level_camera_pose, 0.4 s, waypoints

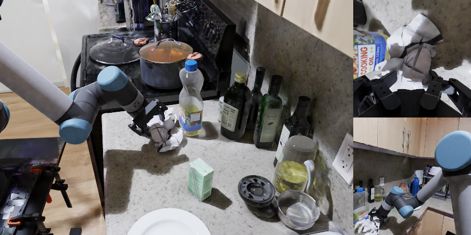R -76 668 841, 40 86 30, -70 50 -51, 61. Camera 719, 0 60 80, 100 0 0
R481667460540586530430550449061

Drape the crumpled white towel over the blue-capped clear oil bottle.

R480663460540587529430550449017
